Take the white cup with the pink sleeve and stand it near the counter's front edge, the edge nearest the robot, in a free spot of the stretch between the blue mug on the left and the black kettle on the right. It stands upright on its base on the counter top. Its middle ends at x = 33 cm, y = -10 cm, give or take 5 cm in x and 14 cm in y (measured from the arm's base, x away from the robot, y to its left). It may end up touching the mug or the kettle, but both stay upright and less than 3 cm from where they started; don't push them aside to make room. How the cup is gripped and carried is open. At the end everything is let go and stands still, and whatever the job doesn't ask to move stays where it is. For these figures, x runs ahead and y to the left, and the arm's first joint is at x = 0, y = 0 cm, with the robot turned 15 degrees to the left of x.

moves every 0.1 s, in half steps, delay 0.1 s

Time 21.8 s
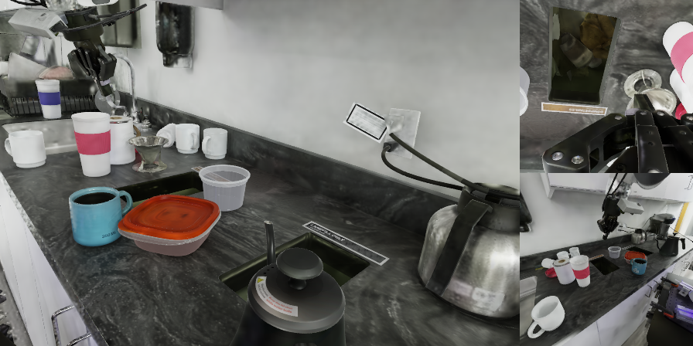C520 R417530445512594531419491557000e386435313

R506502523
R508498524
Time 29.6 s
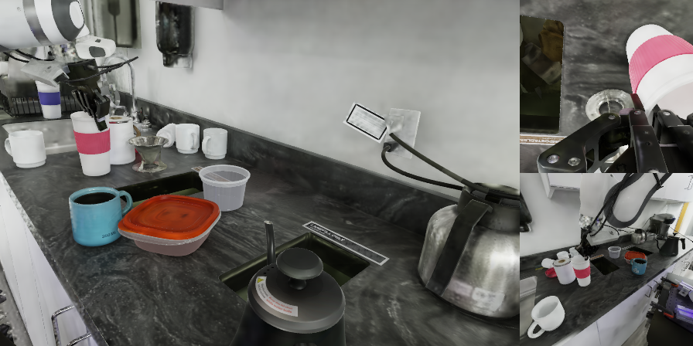C520 R403554467511596527420492560009e398441344

R497484506
R499492508
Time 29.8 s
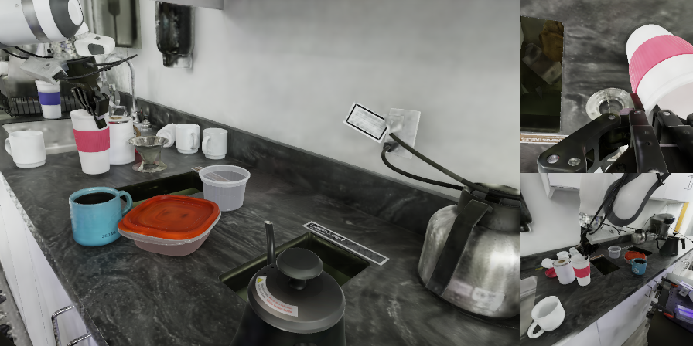C520 R402553467511596527421492560009e398440343

R501498506
R503502507
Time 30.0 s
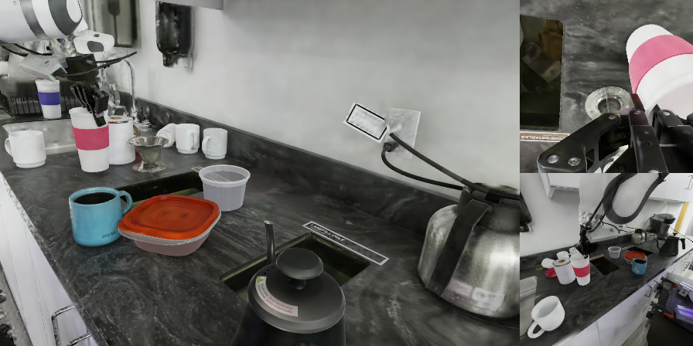C520 R402552467510596527420492560009e398440343

R501504504
R501504504
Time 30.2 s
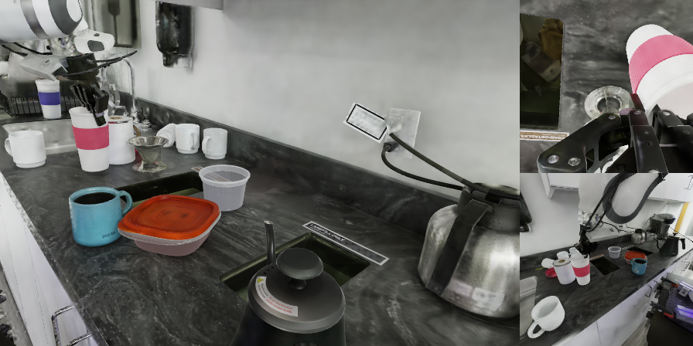C520 R402551467510596527420492559009e398440343

R501506504
R504490501
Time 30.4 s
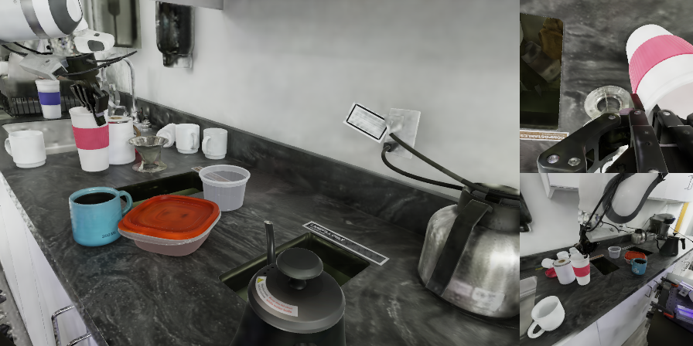C520 R402551467510596527420492559009e398440343

R507474497
R515446482
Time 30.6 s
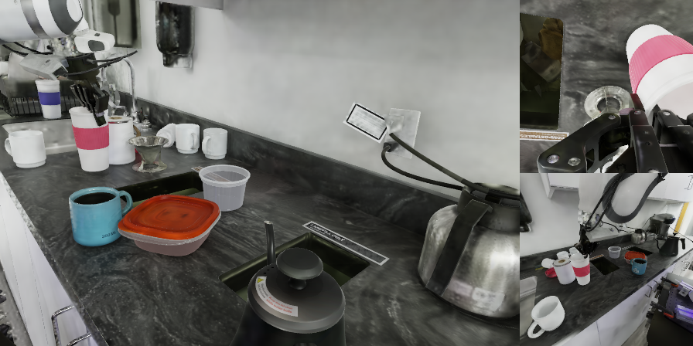C520 R402551467510596527420492559009e398440343

R524420465
R544402428
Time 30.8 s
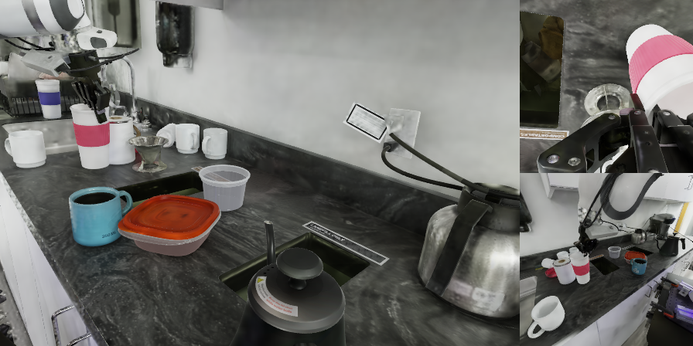C520 R403548467509596526420491559009e397439341

R559394398
R579408363
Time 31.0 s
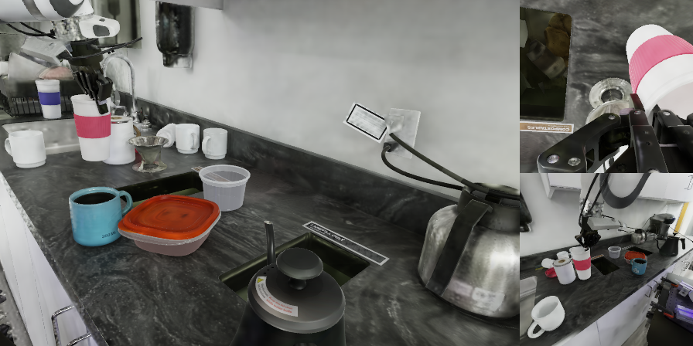C520 R407539463508596526420490559009e394437334

R591424339
R598444324
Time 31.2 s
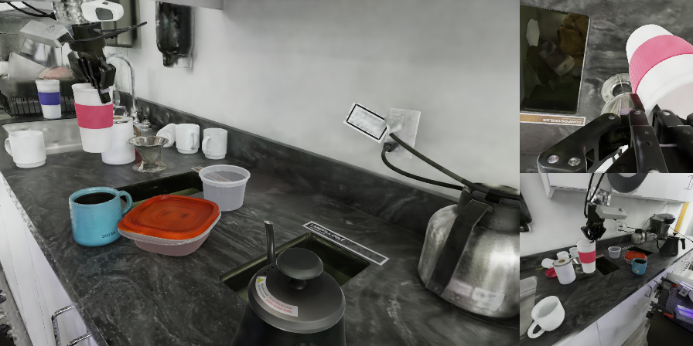C520 R411534457508596526420491559009e392436327

R601458318
R599470318
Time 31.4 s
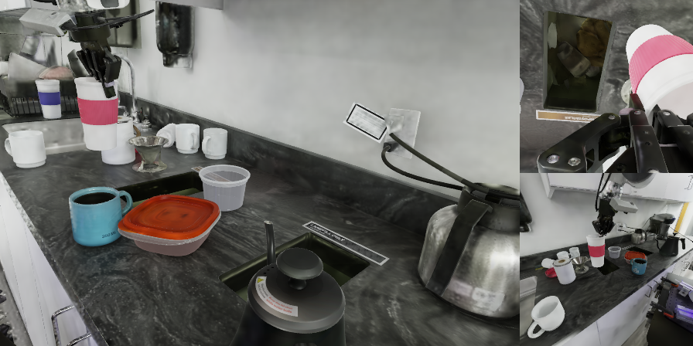C520 R421529443508596525419491559009e387435315

R597478319
R594486321
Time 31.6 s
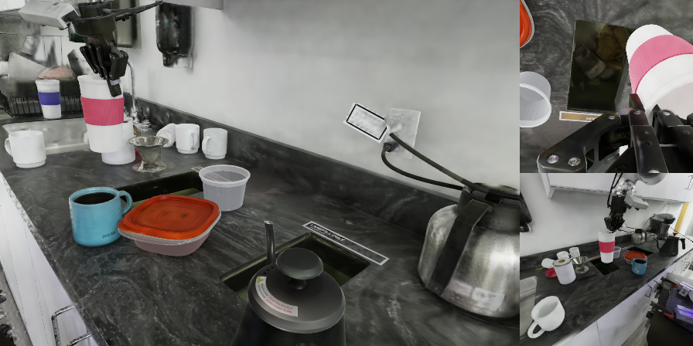C520 R429527431509596525419492559009e383436305

R592490323
R590496324
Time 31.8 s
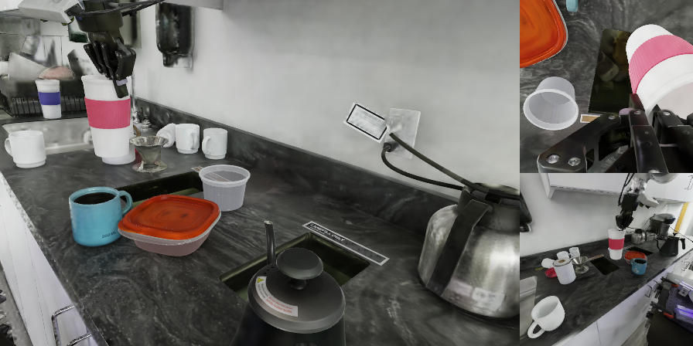C520 R437526419509596525420492559009e380437297

R589500328
R589504330
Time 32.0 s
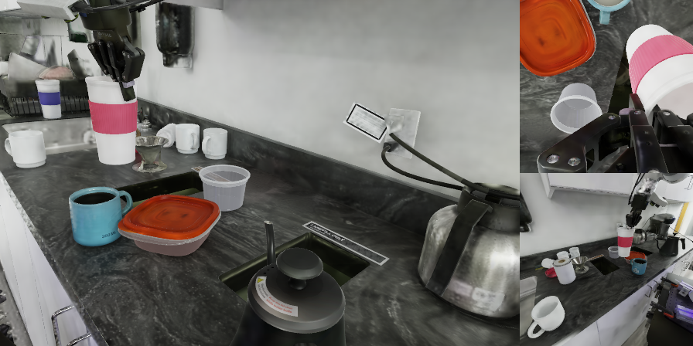C520 R442526410509596525420492559009e378439291

R591508331
R592514333
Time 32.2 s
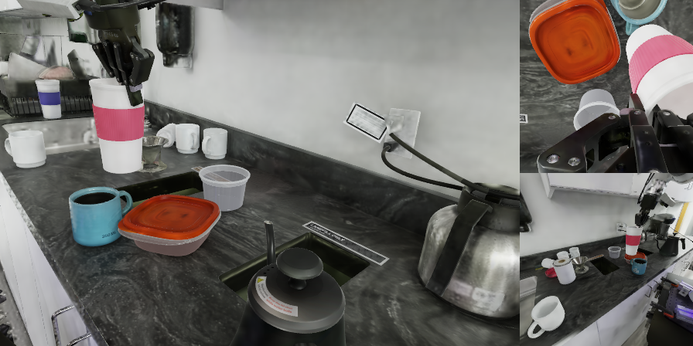C520 R450526398508596526420491559009e374442285

R592518335
R589528338
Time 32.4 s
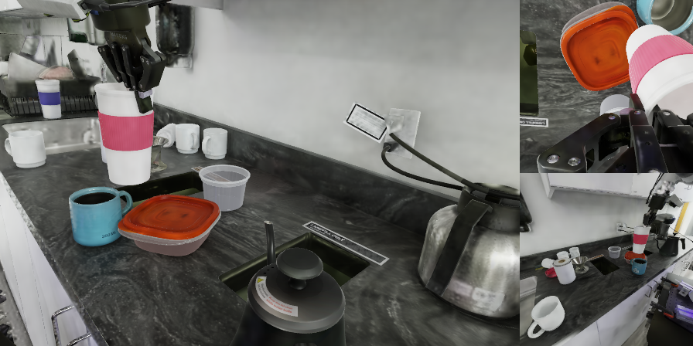C520 R457526385508596526420491559009e371445281

R589534342
R586548350
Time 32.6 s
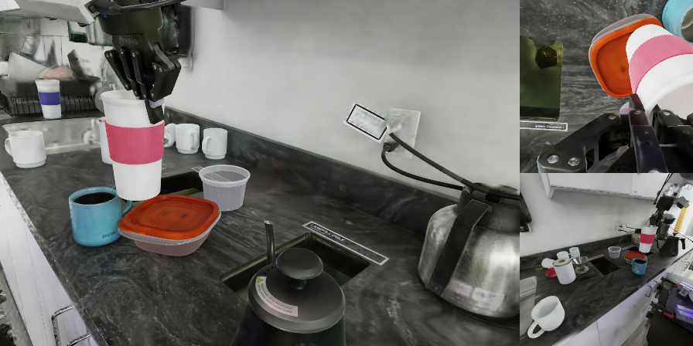C520 R465528373509596527420491559009e369446279

R583558356
R571574378
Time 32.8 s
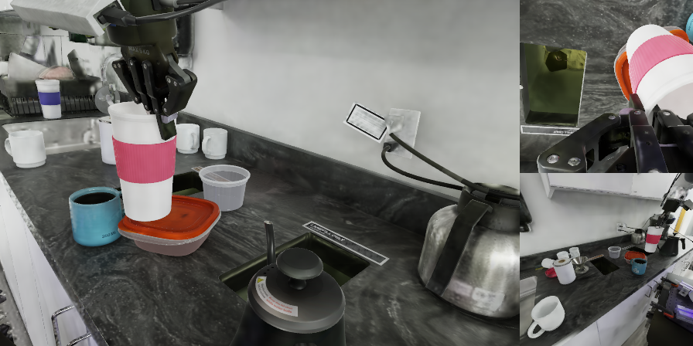C520 R471531362509596527420491559009e367447278

R564586397
R550594431
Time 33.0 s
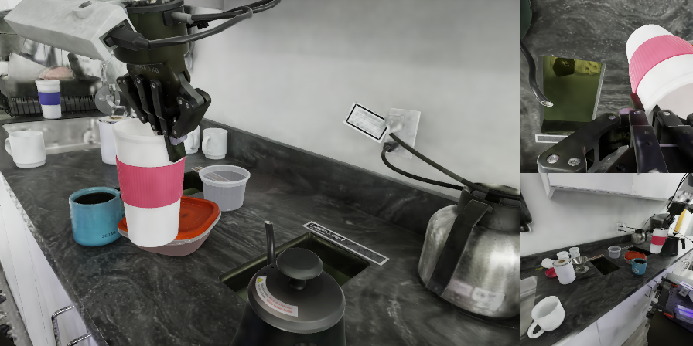C520 R476535352508596528420490559009e367447278

R540598454
R527588474
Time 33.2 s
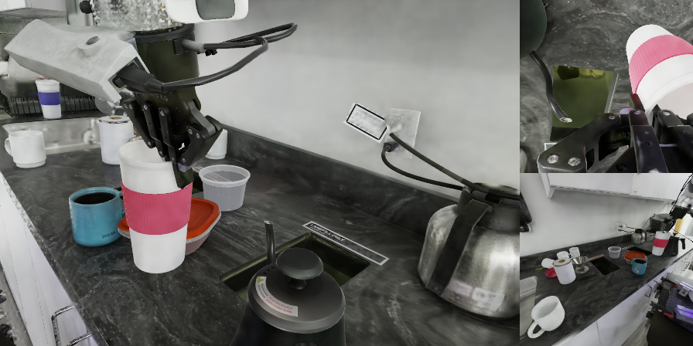C520 R479541346508596528420489559009e369446279

R519576485
R513552494
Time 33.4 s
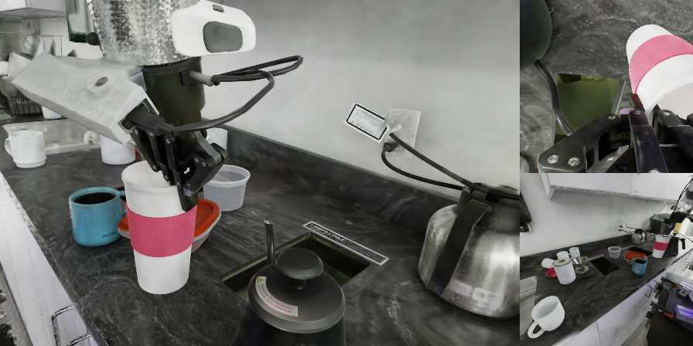C520 R481548344508596528420490559009e373444281

R509532497
R508518501
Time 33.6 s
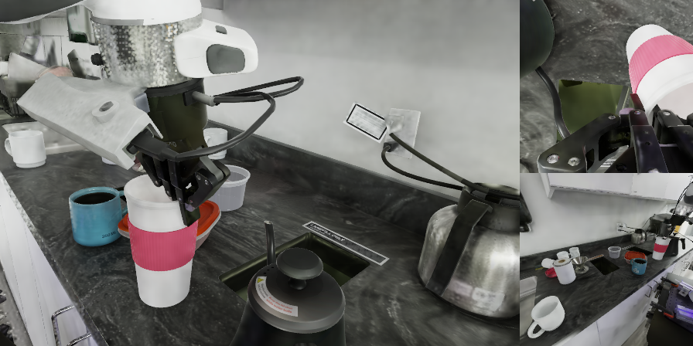C520 R481551344508596527420490559009e375443282

R506512503
R506510503
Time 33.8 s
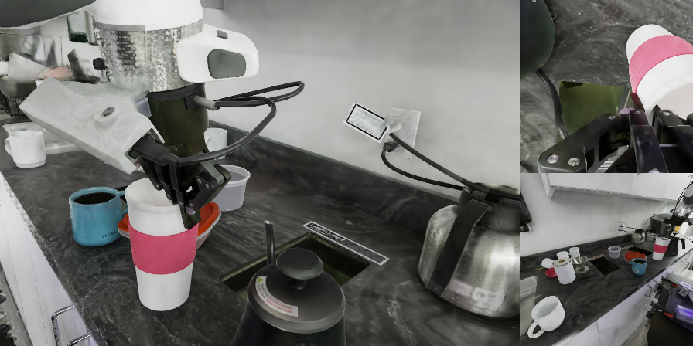C520 R482551344508596527420490559009e375443282

R506510503
R504510503
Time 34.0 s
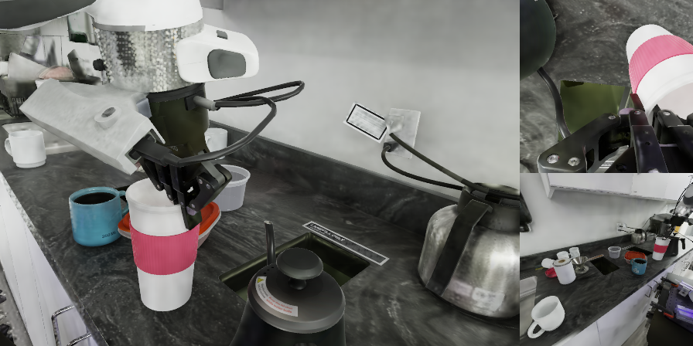C520 R482551343509596527420491559009e375443282

R501506504
R499504504
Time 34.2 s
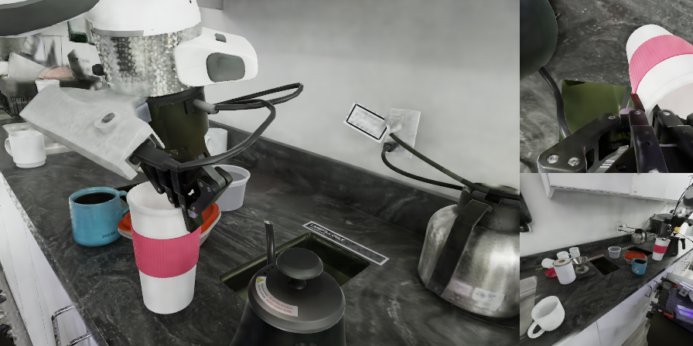C520 R482552343510596527420492559009e375443282

hold
hold
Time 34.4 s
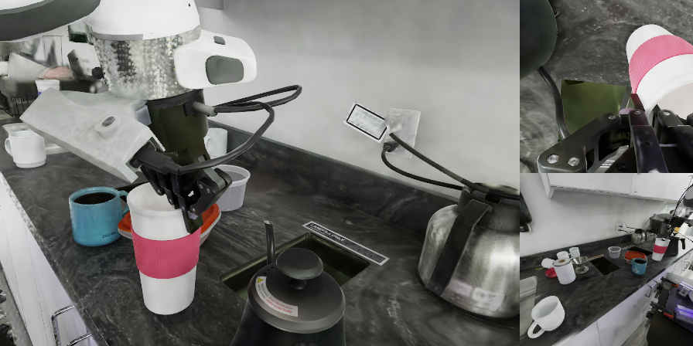C520 R482552344510596527419492559009e376443282

hold
hold
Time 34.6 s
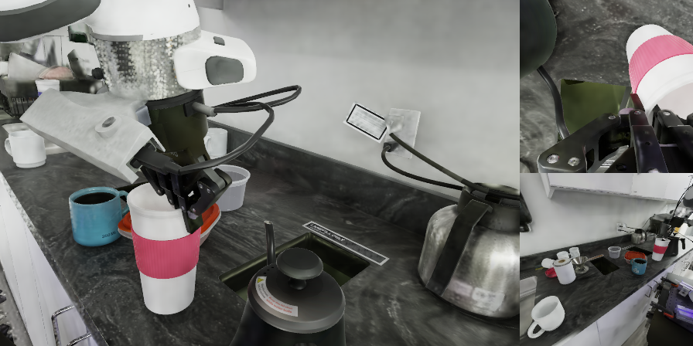C520 R482552344510596527419492558009e376443282

R500504500
R500510500
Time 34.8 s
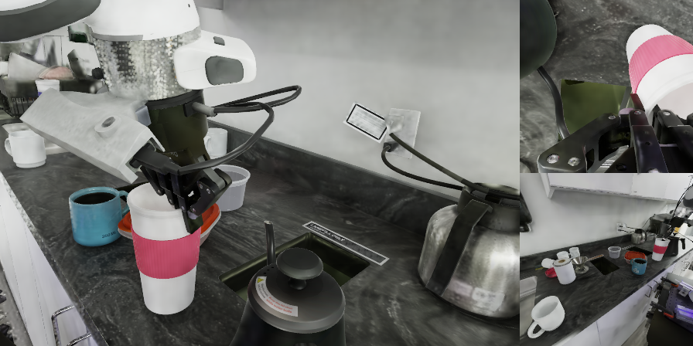C520 R482552344510596527420492559009e376443282

R500512500502500500491
R500516500
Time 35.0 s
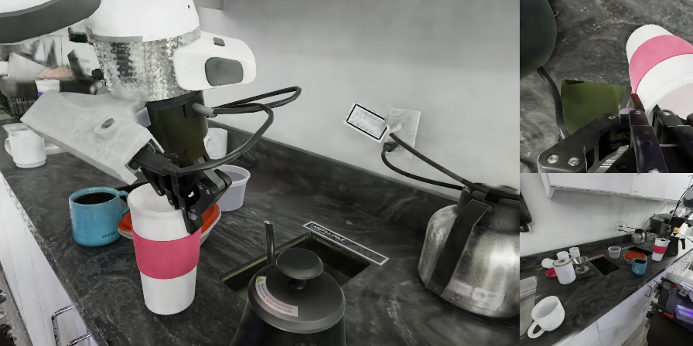C520 R482553344510596527420492559009e376443282

R500520500
R500518500500498498491
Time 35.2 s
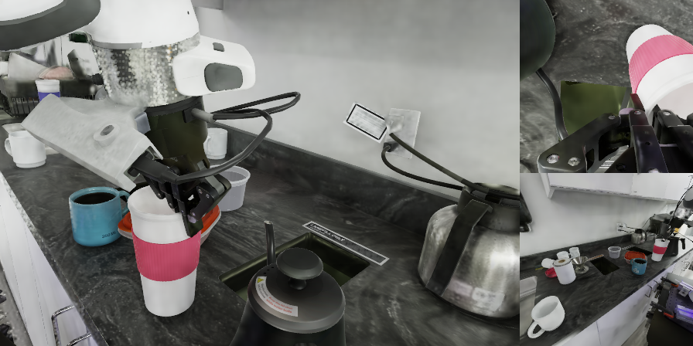C520 R482554344510596528420491560009e377443282

R500520500
R500520500
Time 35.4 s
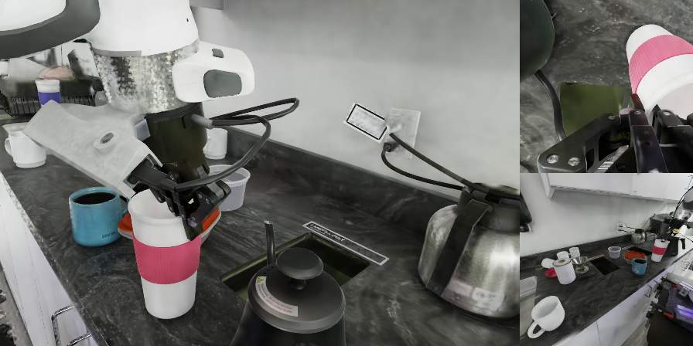C520 R482555344511595528420492560009e378443282

R500518498
R500514498
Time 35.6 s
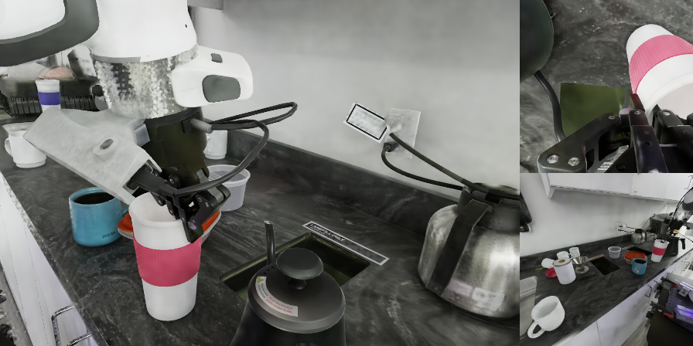C520 R482556344511595528420492560009e378442282

R499514496
R497514495
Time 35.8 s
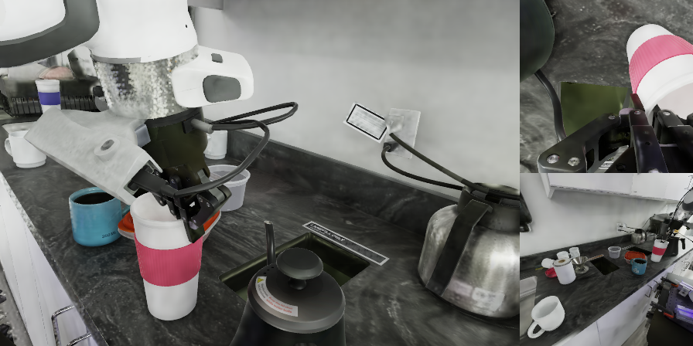C520 R483556344512595528420492560009e378442282

R500500500500500500491
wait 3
R500500500500500500535
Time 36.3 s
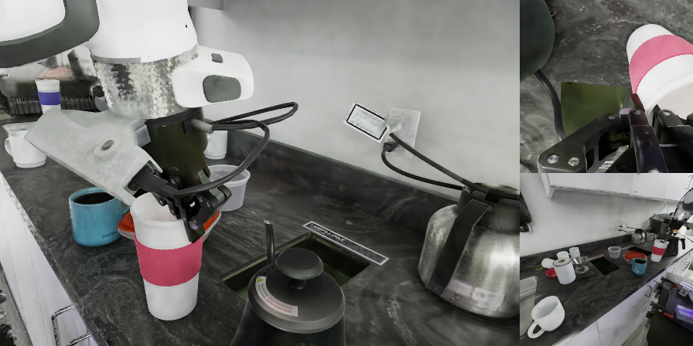C520 R483556344512595528420492560009e378442282

R500500500500500500535
R500500500500500500535
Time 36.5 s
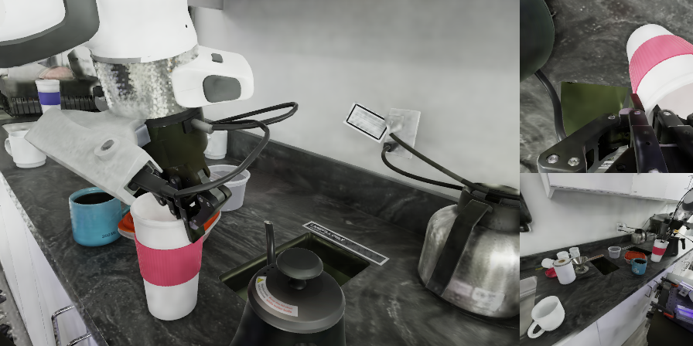C520 R483556344512595528420492560013e378442282

R498502500500500502526
R496502499500500502517
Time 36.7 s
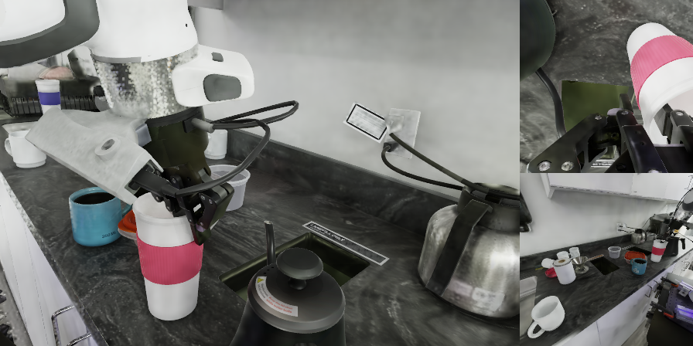C520 R483555344512595528421492560031e378442282

R496502499500500502508
hold
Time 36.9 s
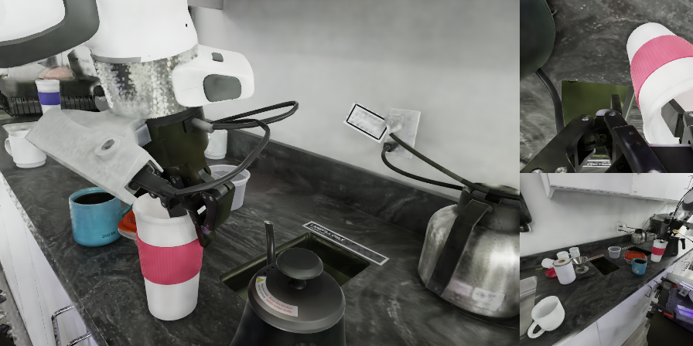C520 R483555345512595529421492560044e378442282

hold
hold
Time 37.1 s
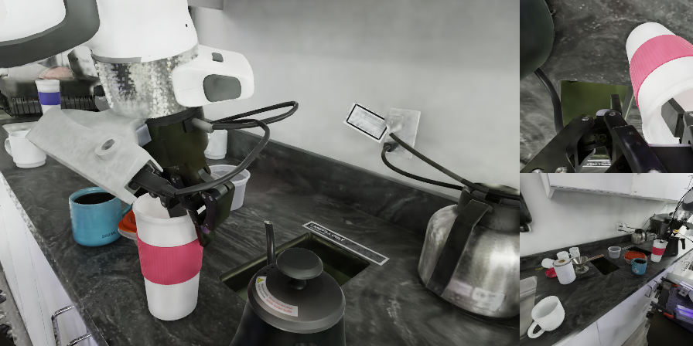C520 R483555345512595529421492560044e378442282

R499500496
R499500496
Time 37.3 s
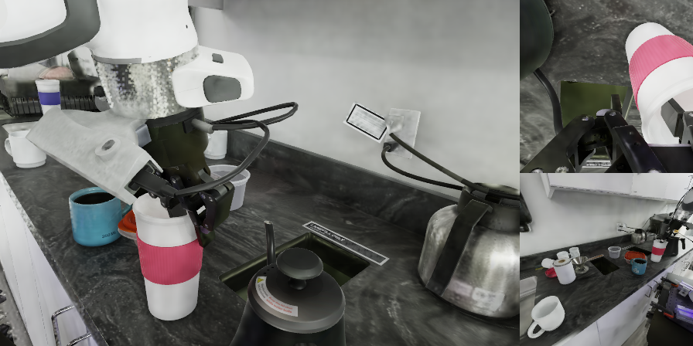C520 R483556345512595528421492561043e378442282

R499500496
hold
R499486496
R497472493
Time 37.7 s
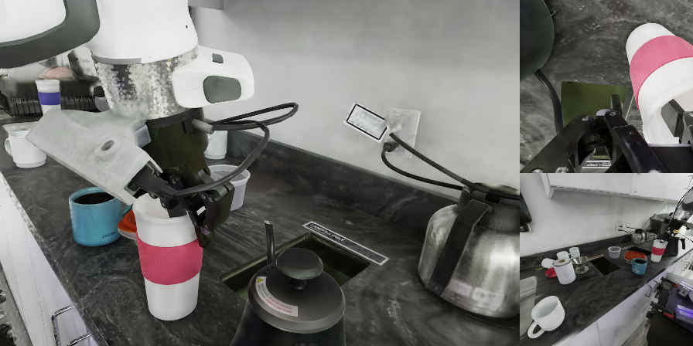C520 R483556345512595528421492561043e378442283

R498440489
R498412488
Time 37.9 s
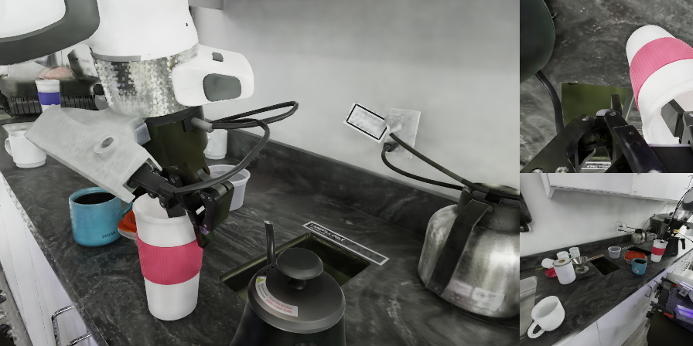C520 R483555344511596527421492560043e377442283

R498392486
R496384485
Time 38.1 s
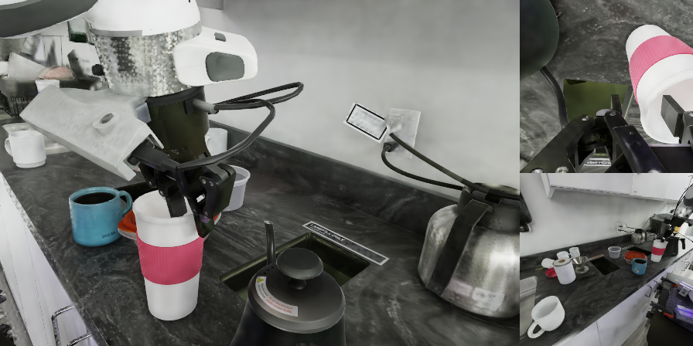C520 R483550343511596527420492560043e374444282

R494400487
R493418491
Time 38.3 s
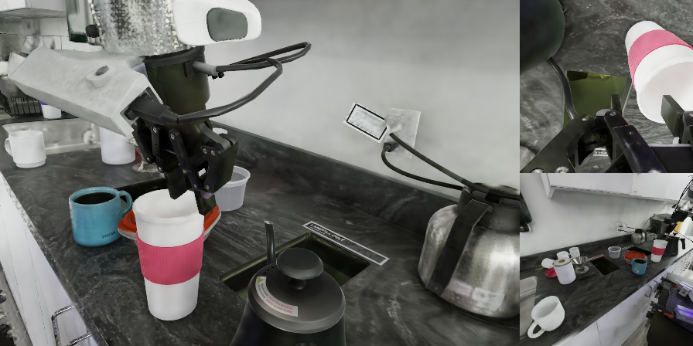C520 R483542342511596527419492559043e370446280

R493450495
R494472499
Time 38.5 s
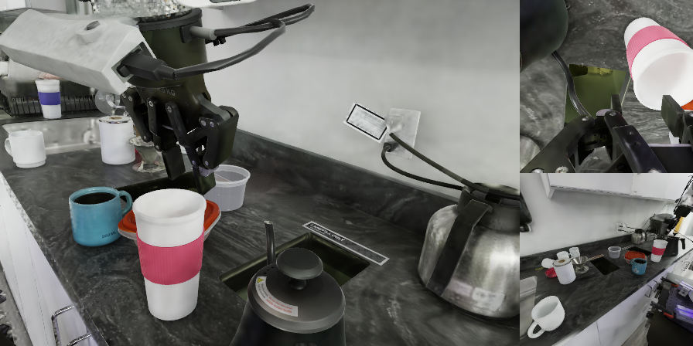C520 R483536341511595528419493558043e367447278

R496486499
R498492500
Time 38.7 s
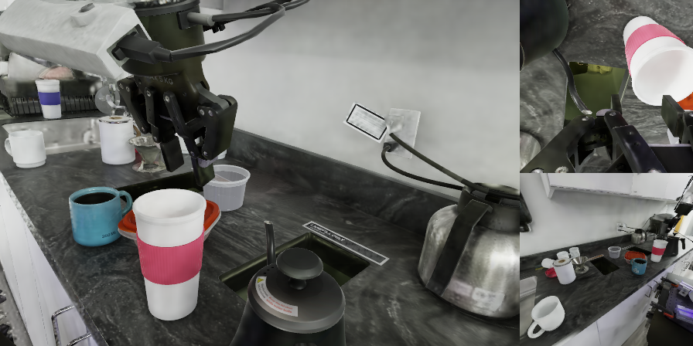C520 R483534341512595528419493558043e366448278

R498492500
R498492500
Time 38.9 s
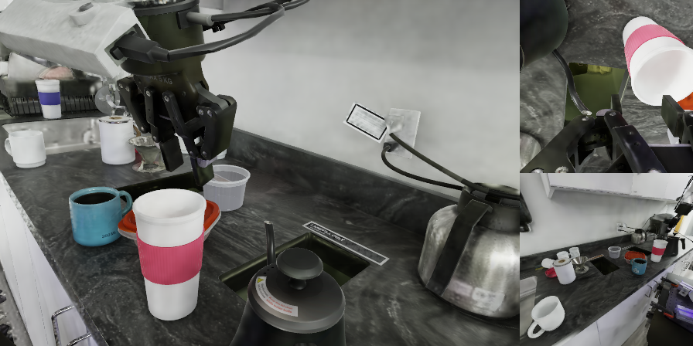C520 R482534341511595528420492559043e366448278

R498492502
R500496502
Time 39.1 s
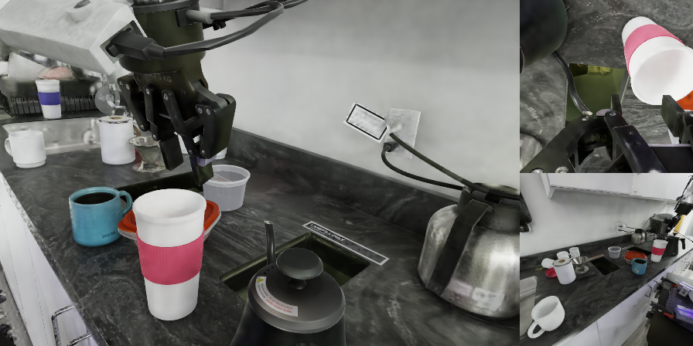C520 R482534341511595528421491560043e366448277

hold
hold
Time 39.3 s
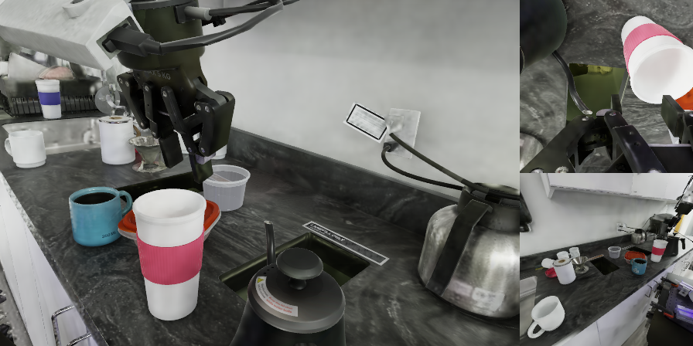C520 R482533341511595529421491560043e365448277

hold
hold
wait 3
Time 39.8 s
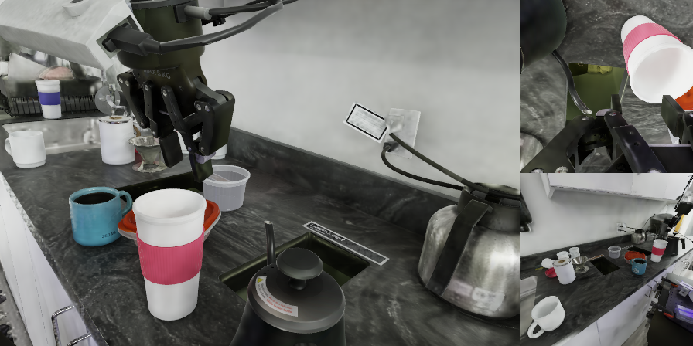C520 R482533341511595529421491560043e365448277

hold
hold
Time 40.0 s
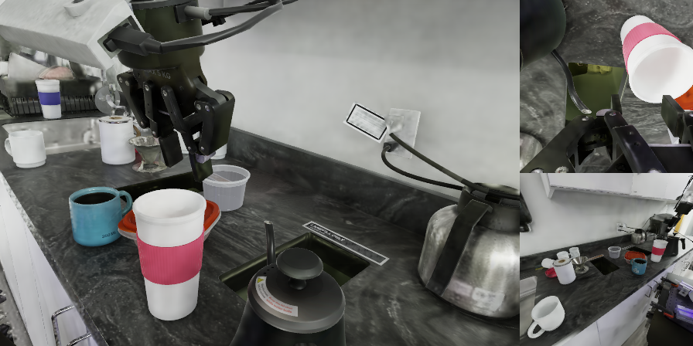C520 R482533341511595528421491560043e366449277

hold
hold
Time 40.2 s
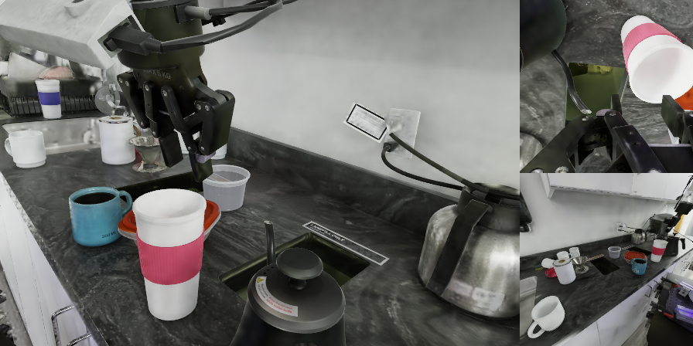C520 R482533341511595528421492560043e366449277

hold
hold
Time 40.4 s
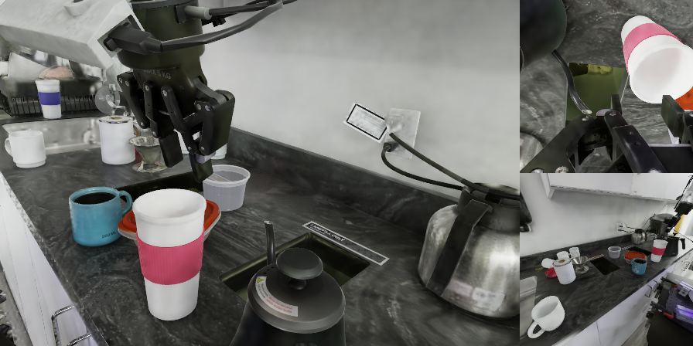C520 R482533341511595528421492560043e366449277

hold
hold
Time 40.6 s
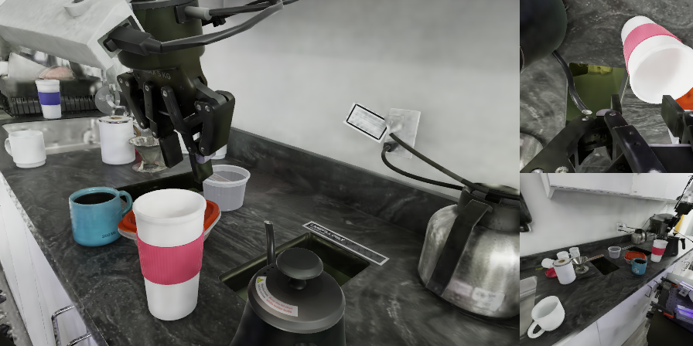C520 R482533341511595528421492560043e366449277

done
